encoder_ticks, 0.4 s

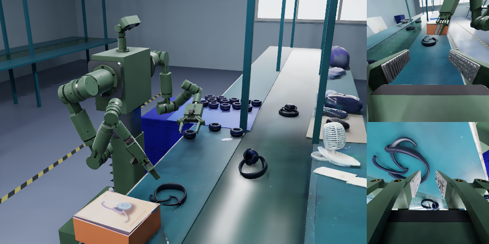R joints 111 -97 91 133 18 -129 -25, 330 -358 91, 37 36 -86, -66 75 3, 35. L joints -92 -88 130 -126 -43 69 38, 361 -3 162, 13 -92 -38, -99 -11 -7, 83. Camera 946 -1676 866, -32 88 -34, 94 34 0
3310,946,3079,3557,2258,585,1758,35,998,1050,3526,620,1558,2832,2483,83

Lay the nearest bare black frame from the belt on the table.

done
